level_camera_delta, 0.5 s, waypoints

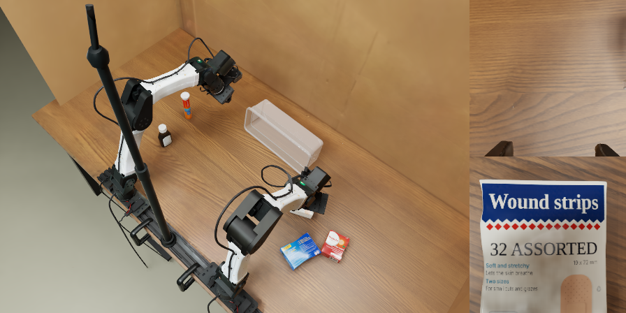R 240 1228 596, 21 90 38, 95 -8 -31, 97. L -40 1127 977, 27 90 35, 71 6 -70, 39. Camera 1302, 0 85 53, 100 0 0

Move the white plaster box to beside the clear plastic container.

R499492511510500507501 L496504498493501497501
